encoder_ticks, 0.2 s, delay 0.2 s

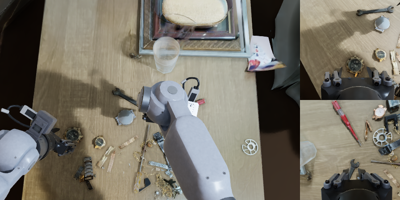R joints -46 91 10 62 115 25 52, 501 -62 47, 27 13 -96, -95 22 -23, 24. L joints 48 -55 18 -79 -27 42 5, 430 172 49, 32 -22 -92, -63 -78 -4, 62. Camera 151 -45 1163, 31 -2 -95, -7 -100 0
1524,3078,2157,2755,3355,2329,2635,24,2596,1424,2253,1154,1735,2526,2101,62

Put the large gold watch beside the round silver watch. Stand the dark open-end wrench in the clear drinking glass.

1563,3081,2196,2689,3510,2398,2608,23,2426,1457,2484,1199,1569,2528,2070,61
